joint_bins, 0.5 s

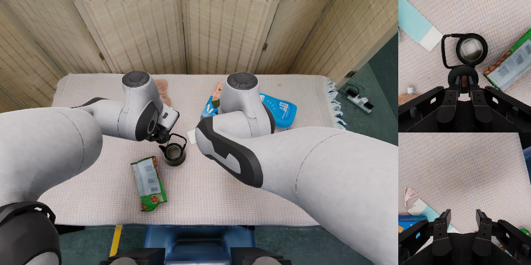R joints 9 -2 7 -141 3 136 84, 443 -120 175, -6 1 -100, -91 42 6, 45. L joints -11 9 -2 -134 0 143 59, 500 130 137, -1 -1 -100, -89 45 1, 13. Camera 157 -29 870, 43 1 -90, -1 -100 -1

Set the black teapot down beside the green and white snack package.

117 116 116 118 120 131 110 136 125 126 125 125 128 129 122 0
